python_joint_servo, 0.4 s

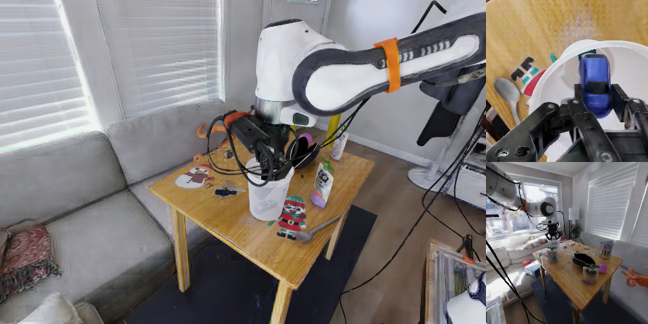R joints -13 5 30 -107 -3 111 139, 561 152 101, -1 0 -100, 86 -52 0, 33. Camera 348 604 468, 46 -71 -53, -83 -55 2
arm.servo_j([-0.232, 0.092, 0.517, -1.869, -0.059, 1.938, 2.432])
arm.gripper.move(0.033)

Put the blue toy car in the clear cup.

arm.gripper.move(0.048)
